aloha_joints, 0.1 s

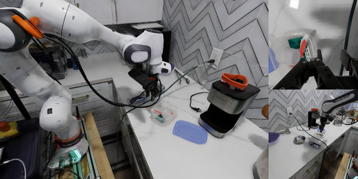R joints -9 -19 -2 -137 1 121 -20, 444 -84 125, 1 1 -100, -13 99 1, 41. Camera 116 -560 583, 36 74 -58, 89 -45 -2
[-0.160, -0.325, -0.036, -2.386, 0.016, 2.104, -0.349, 0.46]

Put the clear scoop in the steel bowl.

[-0.212, -0.218, -0.143, -2.275, -0.008, 2.091, -0.555, 0.39]
